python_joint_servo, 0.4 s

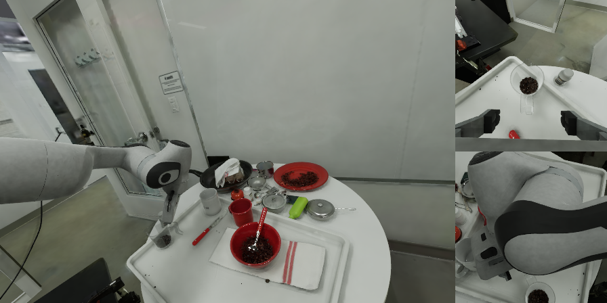R joints -40 65 35 -67 -15 107 -84, 674 -165 142, -20 37 -91, 88 47 0, 78. Camera 301 -678 568, 80 46 -38, 40 -89 -22
arm.servo_j([-0.698, 1.129, 0.606, -1.176, -0.262, 1.873, -1.471])
arm.gripper.move(0.078)

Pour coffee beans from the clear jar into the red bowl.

arm.servo_j([-0.707, 1.140, 0.603, -1.233, -0.288, 1.934, -1.484])
